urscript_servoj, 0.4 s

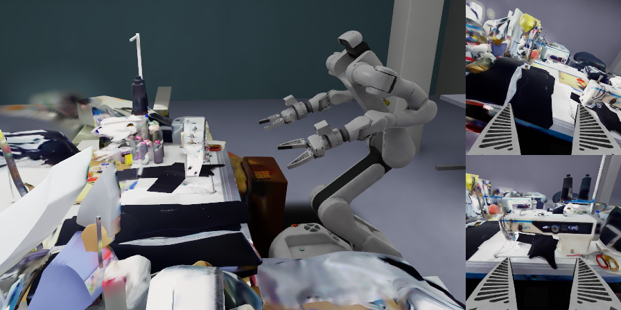R joints -129 4 8 -164 5 -16 6, 346 -257 236, 93 0 -36, 0 -100 0, 119. L joints 121 -17 -13 -168 -19 29 -13, 362 266 254, 94 -1 -33, 9 -95 29, 119. Base. Camera 781 1826 847, -12 -93 -34, -99 13 0
servoj([-2.2447, 0.0622, 0.1383, -2.8668, 0.0876, -0.2879, 0.1046]) # right
rq_move(3) # right
servoj([2.1202, -0.2953, -0.2264, -2.9254, -0.3338, 0.5069, -0.2348]) # left
rq_move(2) # left
set_base([0.000, 0.000, 0.0000])

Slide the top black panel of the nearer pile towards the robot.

set_base([0.018, -0.006, 0.0037])
